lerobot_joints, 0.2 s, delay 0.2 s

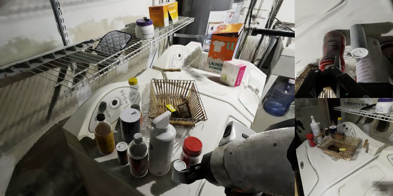R joints -12 -41 65 -146 6 127 82, 324 282 138, 39 -32 -86, 61 79 -2, 68. Camera 296 587 593, 42 -69 -59, -85 -53 0
{"j1.pos": -11.5, "j2.pos": -40.9, "j3.pos": 64.8, "j4.pos": -146.1, "j5.pos": 6.2, "j6.pos": 127.3, "j7.pos": 81.9, "grip.pos": 81}

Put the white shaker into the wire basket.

{"j1.pos": -17.1, "j2.pos": -40.1, "j3.pos": 70.7, "j4.pos": -146.2, "j5.pos": 5.1, "j6.pos": 131.1, "j7.pos": 85.5, "grip.pos": 81}
